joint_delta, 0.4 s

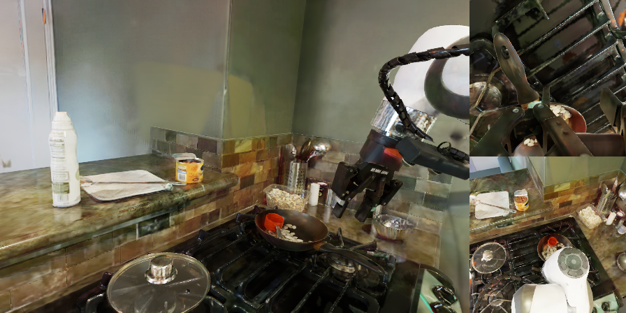R joints -9 -51 -1 -164 8 130 19, 351 -36 221, 28 9 -96, 52 83 23, 56. Camera 222 488 418, 62 -76 -20, -76 -64 7

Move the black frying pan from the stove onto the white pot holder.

R416620394520578624568484
